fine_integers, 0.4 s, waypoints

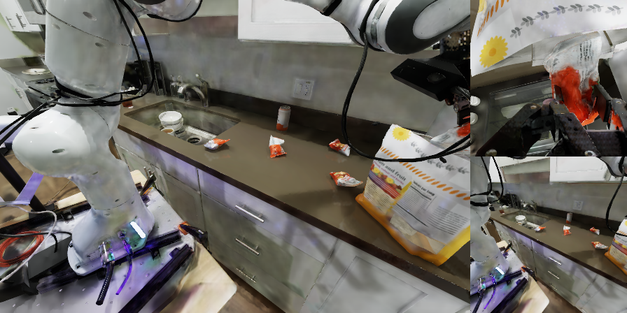R 603 -561 313, 39 -38 -84, 75 66 5, 38. Camera -8 -485 481, 56 60 -57, 73 -68 0
60290,-56052,31325,10781,23529,-2553,3767

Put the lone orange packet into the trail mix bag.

57620,-53620,27785,10755,23538,-2527,0
